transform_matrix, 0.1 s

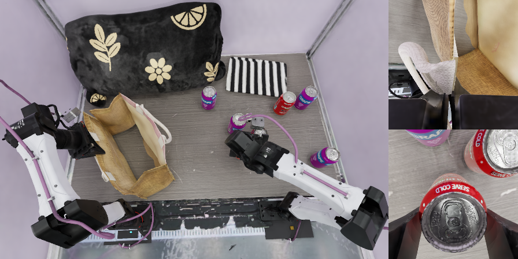R 224 -157 111, 59 -13 -80, -21 -98 1, 66. L 211 355 212, 23 -32 -92, 36 -85 38, 3. Camera -1 36 910, 37 0 -93, -4 -100 -2
right matrix: 0.782 -0.207 0.588 0.224 -0.157 -0.978 -0.135 -0.157 0.603 0.013 -0.798 0.111; gripper: 0.066
left matrix: 0.904 0.358 0.233 0.211 0.418 -0.851 -0.316 0.355 0.085 0.383 -0.920 0.212; gripper: 0.003

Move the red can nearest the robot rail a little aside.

right matrix: 0.790 -0.199 0.580 0.221 -0.150 -0.980 -0.132 -0.160 0.595 0.018 -0.804 0.091; gripper: 0.086
left matrix: 0.899 0.362 0.246 0.214 0.426 -0.852 -0.305 0.358 0.099 0.379 -0.920 0.211; gripper: 0.000
